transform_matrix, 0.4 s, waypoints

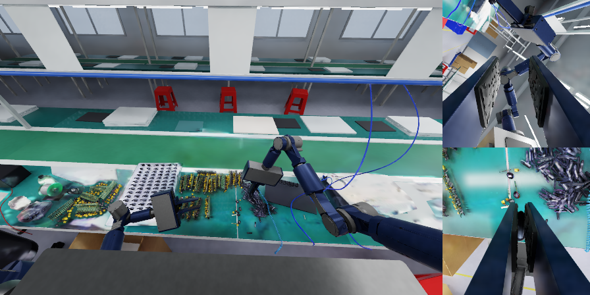R 536 -144 179, -2 20 -98, -7 -98 -20, 5. L 430 109 235, 18 -97 17, 62 25 74, 26. Base. Camera 111 0 829, 75 2 -66, 3 -100 1
right matrix: 0.997 -0.072 -0.025 0.536 -0.065 -0.977 0.203 -0.144 -0.039 -0.201 -0.979 0.179; gripper: 0.005
left matrix: 0.761 0.623 0.181 0.430 0.029 0.246 -0.969 0.109 -0.648 0.742 0.170 0.235; gripper: 0.026
base: 0.000 0.000 0.000

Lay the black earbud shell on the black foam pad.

right matrix: 0.999 -0.036 0.024 0.566 -0.038 -0.992 0.122 -0.217 0.020 -0.123 -0.992 0.142; gripper: 0.002
left matrix: 0.755 0.623 0.205 0.434 0.091 0.211 -0.973 0.130 -0.649 0.753 0.103 0.235; gripper: 0.025
